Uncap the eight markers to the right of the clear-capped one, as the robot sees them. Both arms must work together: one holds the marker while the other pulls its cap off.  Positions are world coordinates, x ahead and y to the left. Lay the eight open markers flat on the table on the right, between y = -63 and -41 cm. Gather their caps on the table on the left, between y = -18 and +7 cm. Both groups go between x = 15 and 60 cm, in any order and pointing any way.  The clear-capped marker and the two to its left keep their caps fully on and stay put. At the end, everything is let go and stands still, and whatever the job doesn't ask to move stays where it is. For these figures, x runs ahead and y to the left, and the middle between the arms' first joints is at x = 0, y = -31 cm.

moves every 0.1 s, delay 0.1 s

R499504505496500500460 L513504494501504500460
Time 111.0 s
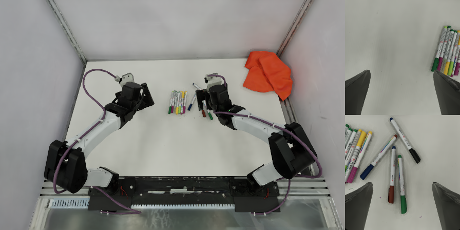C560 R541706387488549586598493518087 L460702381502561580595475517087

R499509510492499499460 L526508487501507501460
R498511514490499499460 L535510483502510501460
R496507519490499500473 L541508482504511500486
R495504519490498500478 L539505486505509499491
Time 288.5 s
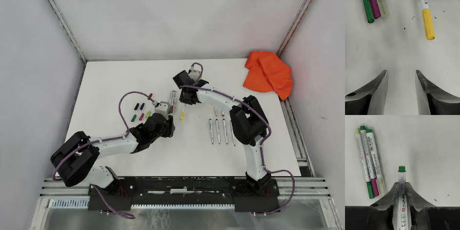C560 R515721393501580559595518474009 L493722357542557570590477464034

R489486505509507517491 L512490505503499498500
R488485508509506516491 L511489506503498498500
R488487508509505515491 L511488507503498497500
R490491505508506514491 L512488506503498497500
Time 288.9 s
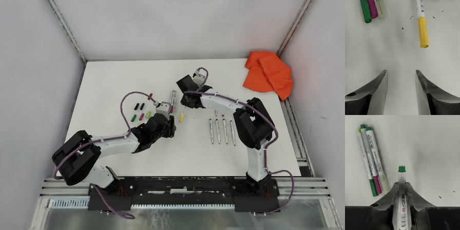C560 R515722390497578562591529469009 L495723357542557570591478464034

R491492504508506514491 L511490505502499497500
R490491504508506515491 L511490505502499498500
R489488506508504513491 L511489505503499498500
R488485508507503511491 L510489505503499498500
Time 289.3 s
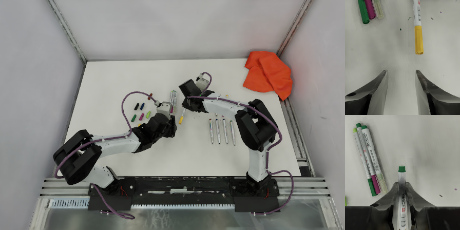C560 R516725388495577564587535465009 L496722357542557570590477464034

R487483511507502509491 L508490505503498498500
R488485510506501508491 L507491505502498498500
R489486509506500507491 L507491505502498498500
R490486508505500507491 L506492505502499498500
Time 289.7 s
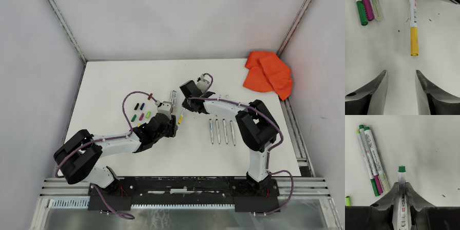C560 R515724389493575565585539464009 L497722358542556571591477464034

R491487507505500506491 L504494503
R494491505503500504491 L501498501
R497496503
hold
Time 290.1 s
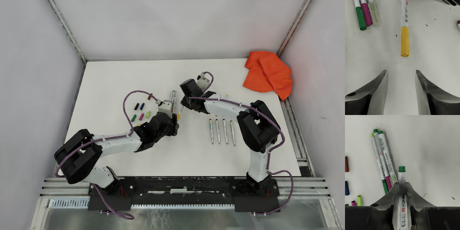C560 R513720391489572569583545466009 L498720358542555572591477465034

R500502499
R501503499
R501503499
R501502499
R501502499
R501502499
R501502499
R501502499
R501502499
R501502499
R501502499
R501502499
R501502499
R501502499
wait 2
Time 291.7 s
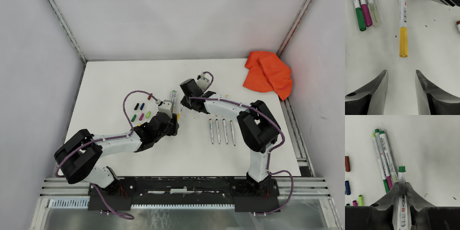C560 R513720391489572569583545466009 L498720358542555572591476465034

L506500514
L512500527
L514499532
L511497530
L504496518
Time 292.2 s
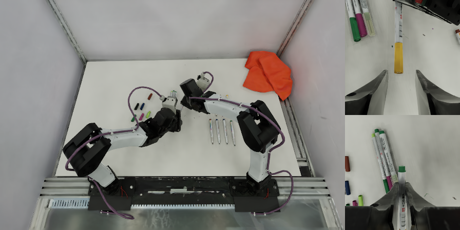C560 R513720391489572569583545466009 L502721364542555572591476465034

L501496509
L499498504501501500466
L497499503501501501466
L497498504501501501479
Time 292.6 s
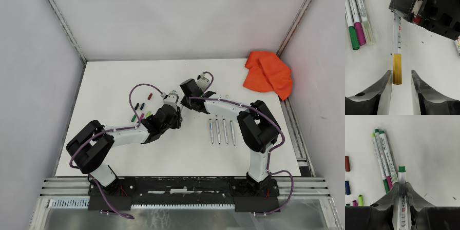C560 R513720391489572569583545466009 L503720367542555572591476465017

L498498503501501500490
L499498503501501500490
L499498503501501500490
R503498506503504499491 L497498496499502500490
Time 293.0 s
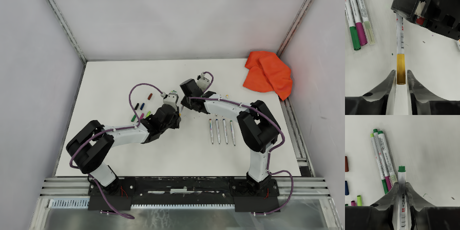C560 R513721390490572568583544466009 L503720367543555571590476464011

R508495512505507496491 L494497489498503500490
R515492519509512494491 L491497480496504501490
R521489526512516491491 L487498470494506502490
R527487533514519488491 L485500465493507503490
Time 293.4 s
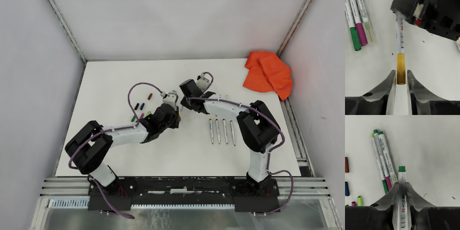C560 R513720390491572569583544465009 L502720366544556570590476463011

R534484539516522486491 L485502462492508503490
R549486548513516482491 L478501463495507505490
R555490548506507481491 L468502465497505507490
R549493536499494482491 L457506478501501509490
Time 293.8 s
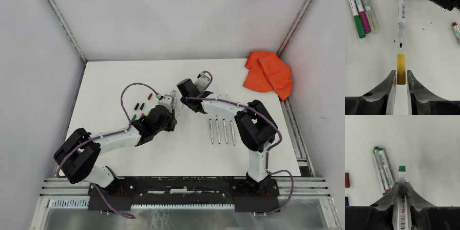C560 R518719396504566575583540460009 L497716361547557568588475460011

R542494526495486482491 L450513487502499512490
R535503515492480483491 L446520496502498513490
R532509508489477483491 L444523501502497514490
R529512506489476484491 L447524502502498513490
